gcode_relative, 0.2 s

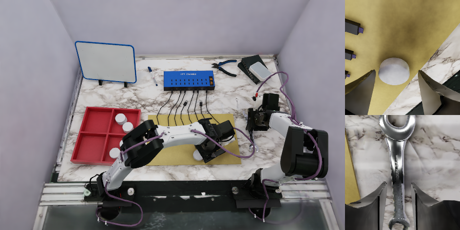R 289 -340 30, 45 1 -89, 1 -100 -1, 36. L 160 -94 35, 10 -19 -98, -89 -45 -1, 64. Camera -162 41 962, 49 0 -87, -1 -100 0

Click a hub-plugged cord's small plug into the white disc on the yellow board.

T1 G91 G1 X-5.5 Y4.3 Z16.1 A0.0 B1.5 C-0.5 S36.4
T2 G91 G1 X3.9 Y0.9 Z8.0 A-6.4 B-6.1 C8.3 S69.8
